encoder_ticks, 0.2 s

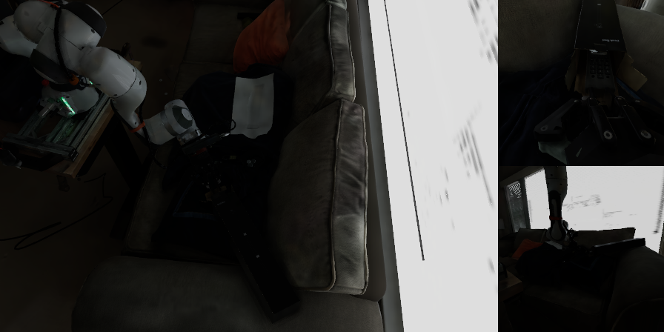R joints -39 57 27 -117 -147 117 -31, 624 -207 125, 63 -62 -47, -68 -73 4, 22. Camera 905 -796 1269, -14 53 -84, 97 26 0
1599,2692,2357,722,371,3383,1691,22

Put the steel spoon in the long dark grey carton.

1599,2692,2356,722,371,3384,1691,19
